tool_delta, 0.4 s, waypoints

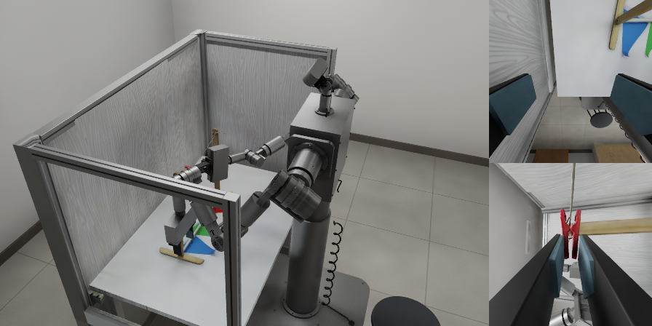R -198 1047 1483, -76 -15 -63, -6 98 -17, 14. L -225 1147 1149, 0 100 0, 37 0 93, 82. Camera 1484, 0 56 83, 100 0 0

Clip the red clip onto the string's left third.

R500500500500500500532 L500500500500500500500
